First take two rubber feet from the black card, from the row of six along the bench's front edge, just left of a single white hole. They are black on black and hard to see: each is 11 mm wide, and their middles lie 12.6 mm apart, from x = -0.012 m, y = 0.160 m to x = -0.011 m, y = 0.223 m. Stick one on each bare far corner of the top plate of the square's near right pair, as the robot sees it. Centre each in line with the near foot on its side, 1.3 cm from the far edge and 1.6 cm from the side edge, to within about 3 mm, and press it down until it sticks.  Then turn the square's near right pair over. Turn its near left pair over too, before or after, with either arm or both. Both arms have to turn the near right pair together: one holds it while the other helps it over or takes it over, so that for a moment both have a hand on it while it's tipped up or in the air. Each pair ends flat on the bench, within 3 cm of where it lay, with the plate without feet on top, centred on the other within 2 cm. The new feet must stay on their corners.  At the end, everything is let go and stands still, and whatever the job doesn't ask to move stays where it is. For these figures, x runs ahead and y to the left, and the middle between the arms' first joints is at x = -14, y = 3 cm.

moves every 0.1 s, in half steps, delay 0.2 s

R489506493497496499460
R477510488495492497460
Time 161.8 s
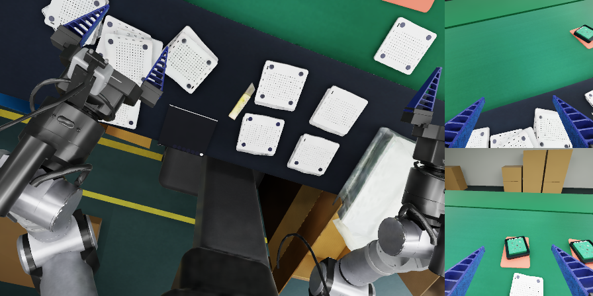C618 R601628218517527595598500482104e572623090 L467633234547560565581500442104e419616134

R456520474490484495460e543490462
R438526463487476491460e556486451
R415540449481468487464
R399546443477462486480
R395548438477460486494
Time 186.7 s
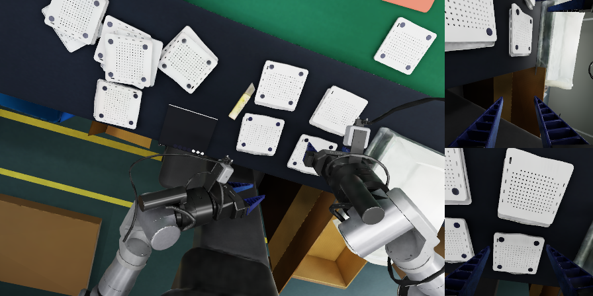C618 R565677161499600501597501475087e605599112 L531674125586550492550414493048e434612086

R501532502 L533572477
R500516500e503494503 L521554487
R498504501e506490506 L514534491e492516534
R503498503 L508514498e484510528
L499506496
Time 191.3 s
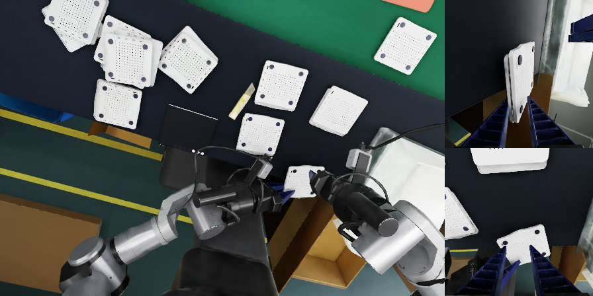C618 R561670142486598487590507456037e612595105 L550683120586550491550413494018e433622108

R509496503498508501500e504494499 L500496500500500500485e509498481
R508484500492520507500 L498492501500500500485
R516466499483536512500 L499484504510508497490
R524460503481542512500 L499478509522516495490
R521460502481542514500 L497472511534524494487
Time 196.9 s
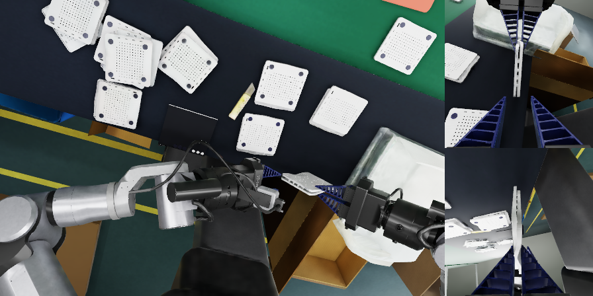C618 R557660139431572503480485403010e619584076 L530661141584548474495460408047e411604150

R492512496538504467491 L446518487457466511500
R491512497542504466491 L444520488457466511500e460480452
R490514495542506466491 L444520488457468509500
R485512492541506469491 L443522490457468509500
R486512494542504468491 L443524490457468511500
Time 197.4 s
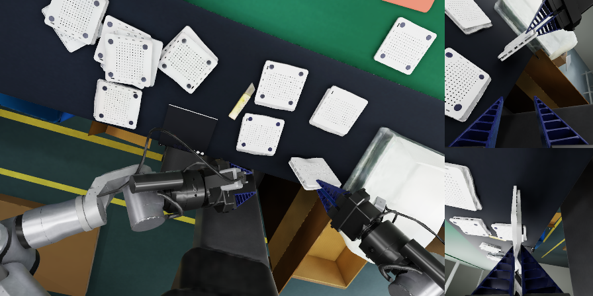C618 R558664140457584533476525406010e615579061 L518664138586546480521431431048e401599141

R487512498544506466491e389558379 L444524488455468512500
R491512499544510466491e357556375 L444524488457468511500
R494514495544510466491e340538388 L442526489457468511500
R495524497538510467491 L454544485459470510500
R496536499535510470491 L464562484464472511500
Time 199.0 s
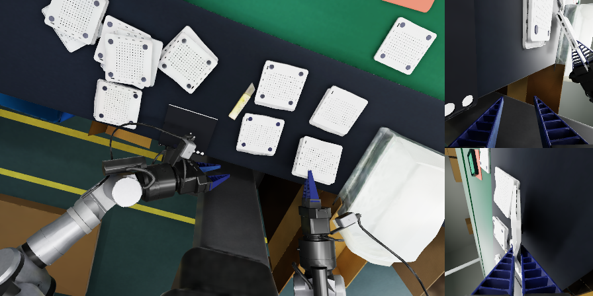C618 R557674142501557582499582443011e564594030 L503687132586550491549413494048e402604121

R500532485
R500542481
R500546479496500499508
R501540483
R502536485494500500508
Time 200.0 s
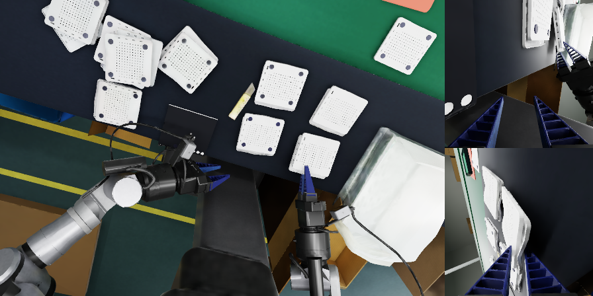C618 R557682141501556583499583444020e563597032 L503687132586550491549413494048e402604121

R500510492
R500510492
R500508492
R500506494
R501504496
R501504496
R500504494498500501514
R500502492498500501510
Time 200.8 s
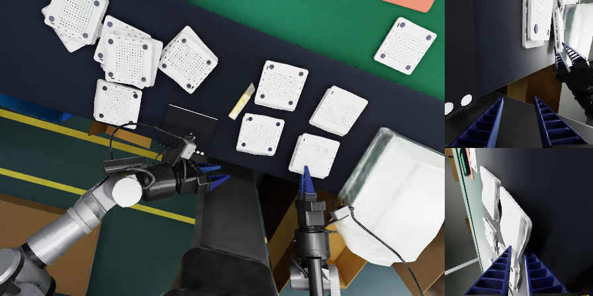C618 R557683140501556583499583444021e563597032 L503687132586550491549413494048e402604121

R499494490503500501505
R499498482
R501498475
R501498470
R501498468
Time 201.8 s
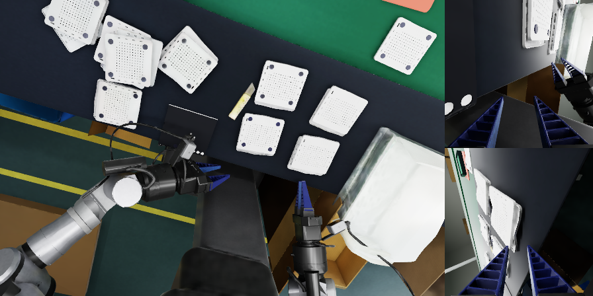C618 R556679127500560580502580440037e568591030 L503687132586550491549413494048e402604121

R462462574481458481540
R457476578479454479525
R456480581477452480512
R454480581477452480500
R454482581479452479500e543588660
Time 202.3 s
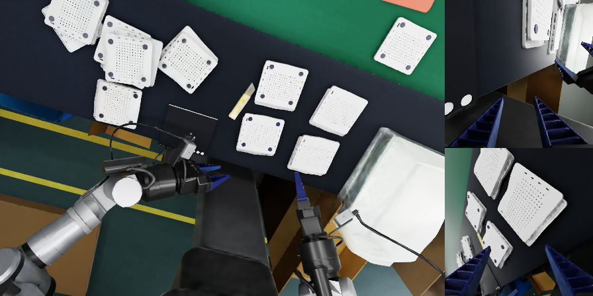C618 R548676139488578561537561430087e586597044 L503687132586550491549413494048e402604121

R455484579479452479500e513578672
R457486578477454480500
R459488578476454478500
R461488577476452478500
R463490576476454478500
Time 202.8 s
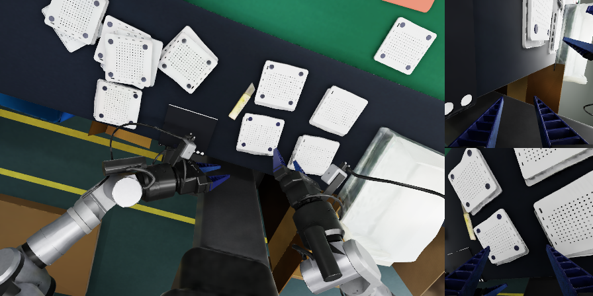C618 R537675158485595529579529445087e590612092 L503687132586550491549413494048e402604121

R463492576476456478500
R462494573475454479500
R469518562478462482500e437442628
R476540551482472483500e438444599
R494540529492484488500
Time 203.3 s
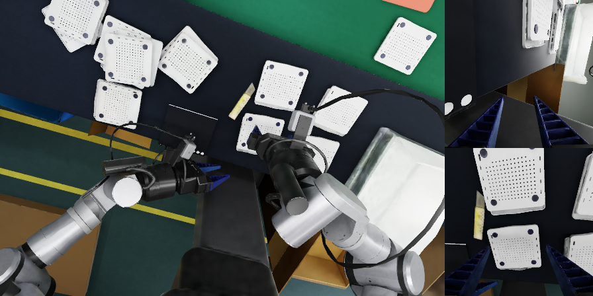C618 R528677174497600502597503477087e578609127 L503687132586550491549413494048e402604121

R495530512
R499518503
R494504502e504492505
R493498504e506492506
R495496506
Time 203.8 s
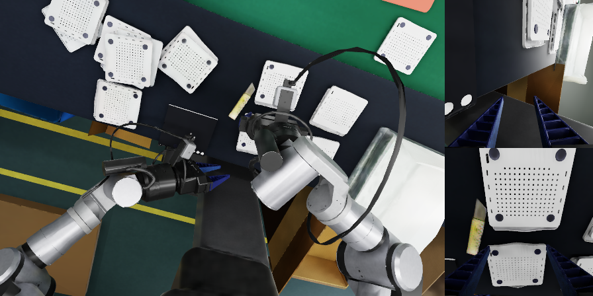C618 R528683176501600499598499482087e572604135 L503687132586550491549413494048e402604121

R495496504
R495496504
R495498504
R497498503
hold
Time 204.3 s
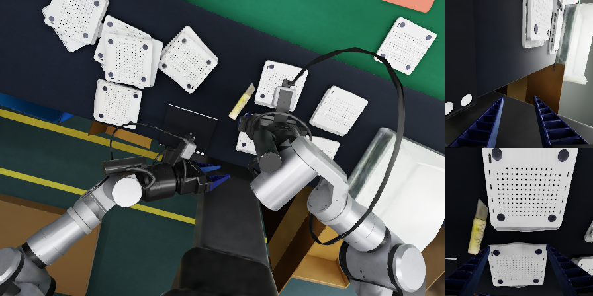C618 R527683176500600500598500482087e573603136 L503687132586550491549413494048e402604121

hold
hold
R501506502500502500475
R501512504500502500475
R503516501500500500485
R502520499e502492506
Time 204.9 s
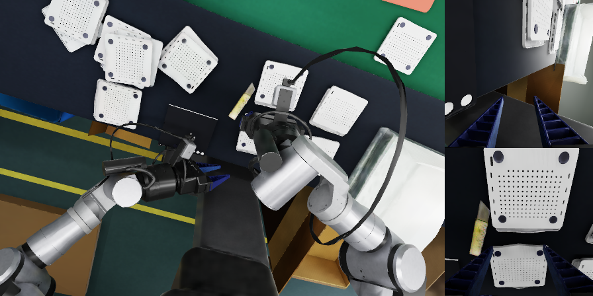C618 R527684177500600500598500481064e573603136 L503687132586550491549413494048e402604121

R501518497e502490508
R506512500
R500506487
R497504478
R491502459500496500500
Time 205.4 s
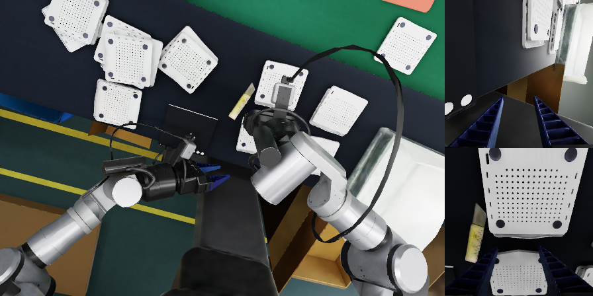C618 R527687176500600500598500481063e574603136 L503687132586550491549413494048e402604121

R489502443500494500500
R485502431498492501500
R487502431498492501500e520506483
R487502431500492500500e521504485
R488500433500492500500
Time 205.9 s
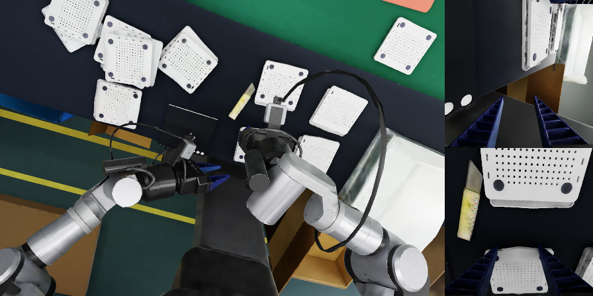C618 R524687161500600500599500485063e578606131 L503687132586550491549413494048e402604122

R489500445500494500500 L513502500
R494500460 L527502498
R498500480 L543502497
R502502493 L553502496
R504496505e503486516 L549500497
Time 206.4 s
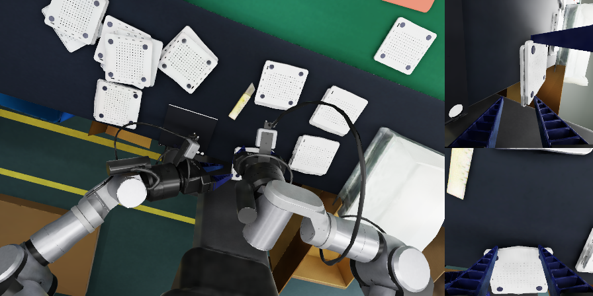C618 R522687150499600500599501488063e580607128 L507688132586550491550414495048e404606123

R503490510e504482520 L539500496
R503476518 L520500498
R503466516 L506500498
R502468514
R501476510
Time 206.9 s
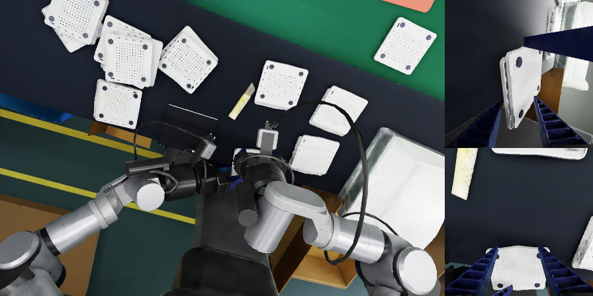C618 R523682153500600500599500489063e581604131 L515688132586550491549413494048e407609127

R502488506e502484514
R501496504e502488512
hold
hold
hold
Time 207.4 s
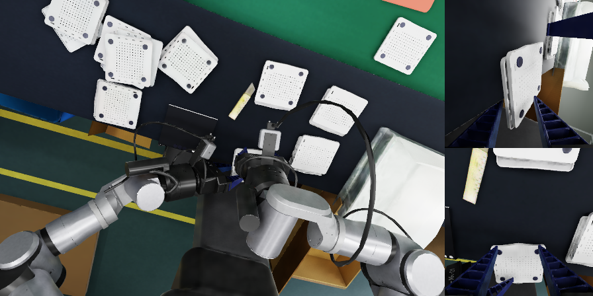C618 R523680154500600500599500488063e582602133 L515688132586550491549413494048e407609127

R504496499495506504474 L501492502500500500492
R508490498489512505474 L499486503500500500492
R517480501481524512485 L499480503500500500484
R523470501475534520500 L500480500500500500488
R531466505471540521500 L502478499500502500492
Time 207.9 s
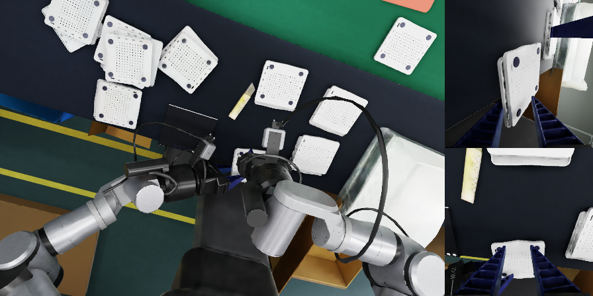C618 R525676153491599489597506476037e586600132 L515686132586550491550413495033e406607128

R528464504469542522500e545482482 L500478500
R528464504469542522500e544484480 L501478502502500499472
R531464505471542521500 L502478499502500499473
R528466504470544524500 L501474502512510498484
R530466503467544523500 L496474508524518497486
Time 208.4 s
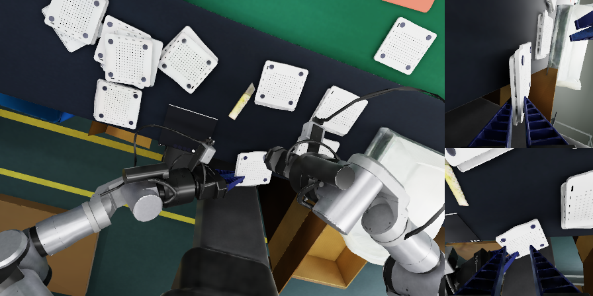C618 R531666153463588471578513439037e596598126 L515680132586550490549413493015e403604133

R530464503467542523500 L496468514536526495487e489482520
R528464504469542522500 L497462518544532493489
R530466503469542522500 L499462525546534492490
R528466502467542523500 L498470528546534492490
R521474500467542523500e523498466 L497476530546534492490
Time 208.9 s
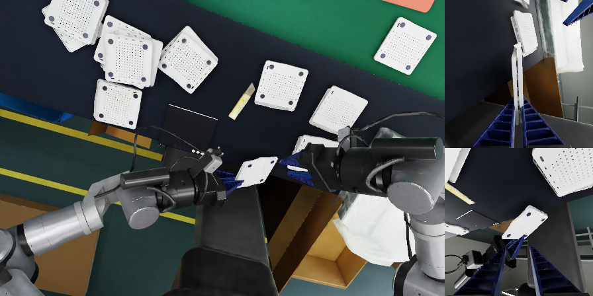C618 R538656153433567467547504412037e603599117 L514672136586550485537421450011e401599139

R511482496467542523500e519502461 L495480531546532492490
R500498492467542521500 L494482533546532492490
R489506491467542523500 L494482533544532493490
R480514489469542522500 L495482533544532493490
R473520487471540521500 L495484531542530493490
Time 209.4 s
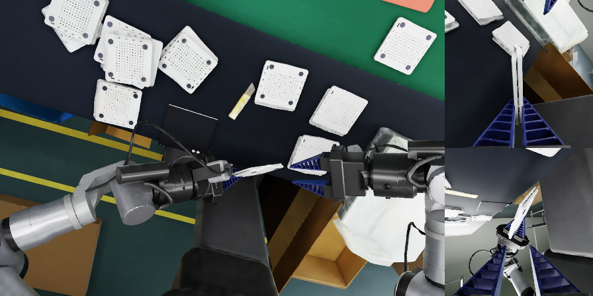C618 R538653152413544479515484402037e605601108 L513668143584551481514446417011e400596144

R477516488478528517500 L496488522530522495490
R486510494486518510500 L498490513520514496490
R494502500493508504500 L500494506510506499490
L501496502
Le500504494
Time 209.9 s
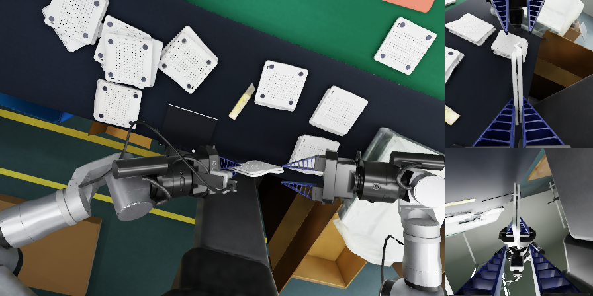C618 R534656150405531493496468405037e603607098 L512666148582553479496468405011e400594148

Le500506492
hold
hold
hold
R492504500
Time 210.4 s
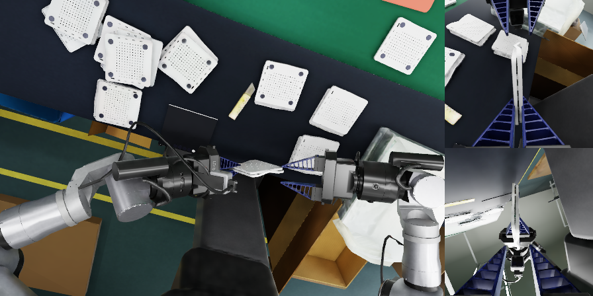C618 R534656150405531493496468405037e603607098 L512665148582553479496468405011e400594147

R483508499
R466514498
R455518495
R461514495
R474510498
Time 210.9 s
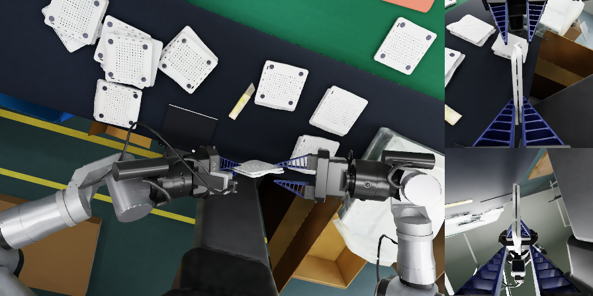C618 R527658150405530493497468405037e601609098 L512665148582553479496468405011e399594147

R489506497500502500463
R497502497500500500463
R502502499500500500478
R502502499502500499491
R502502499502500499491
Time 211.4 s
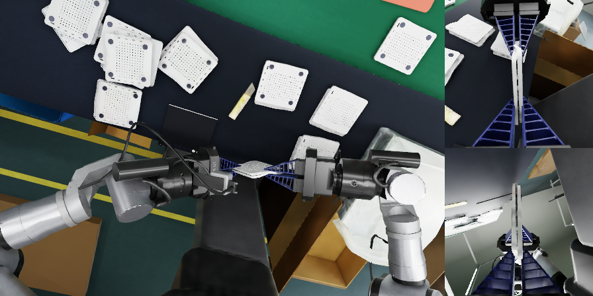C618 R524659150405530494496468405010e599610098 L512665148582553479496468405011e399594147

R499502498500500500491
R500502500
R502500499
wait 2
L500500500500500500522
L500500500500500500522
L500500500500500500516
hold
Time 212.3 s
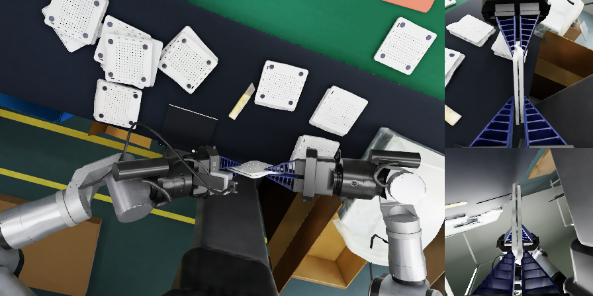C618 R524659150405530494496468405010e599610098 L512665148582553479496468405029e399594147

hold
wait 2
L492496500
L484490503
L463478509
L449468512
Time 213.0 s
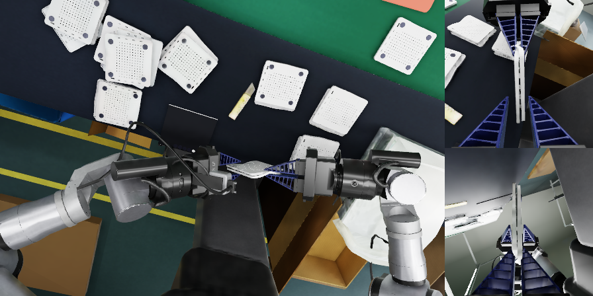C618 R524659150405530494496468405010e600610097 L510663149582553479496468405031e397590145

R498502501506500494491 L434460516
R499504503515500489491 L428452516e462452451
R498506501527500479491 L432458517e472488416
R497508503539500471491 L440462516
R494504502544500467491 L460474514
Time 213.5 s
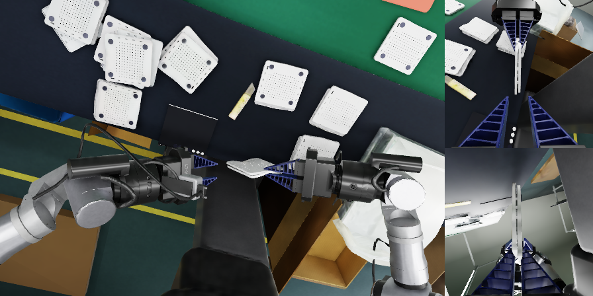C618 R524661150408540498493480402010e602608094 L495654152582553478496468405031e391582139

R492506502546500467491 L476484510
R492504500546498467491 L490492503e508522470
R491504499544498467491 Le509524476
R491504499544500467491
R489504497544500467491
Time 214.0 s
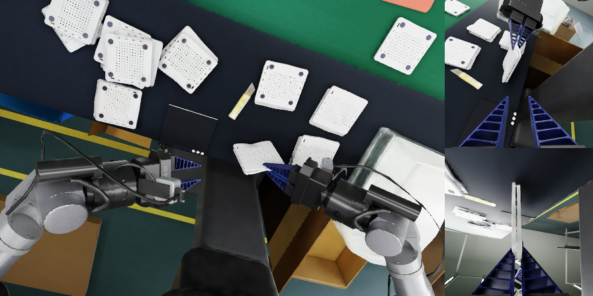C618 R524664152428565524495529404010e606604080 L489650154582553479496468405031e390586126

R489502499544500467491
R489502499544500467491e455522430 Le512526479
R487502500543500470491e437530419 Le515532474
R489504499543500470491
R493514504542502468491
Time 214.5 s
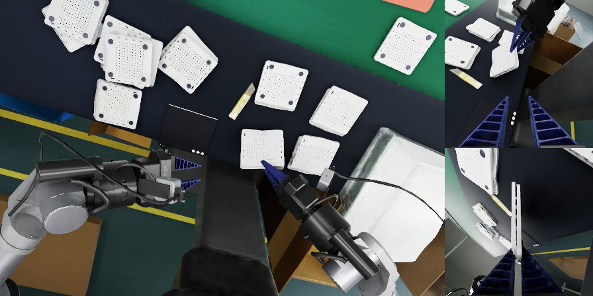C618 R524666154451569554511566426010e598605065 L489650155582553479496468405031e391589123

R487522504539502471491
R489526504527502479491 Le515528481
R494526500515500487491 Le518530478
R498514501506500494491
R497506499
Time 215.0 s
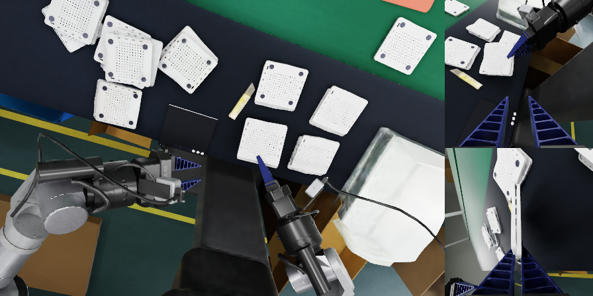C618 R522670156464560572526580446010e584609052 L489650154582553479496468405031e393591121

hold
hold
R499510498500500500508
R501518497
R505532488
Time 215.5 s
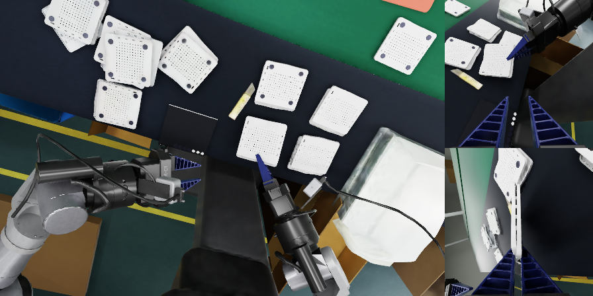C618 R522672155465560572526580446010e582609051 L489650154582553479496468405031e393592120

R507538481
R510548478
R512556477
R511550480494500495508
R509546482494500495508
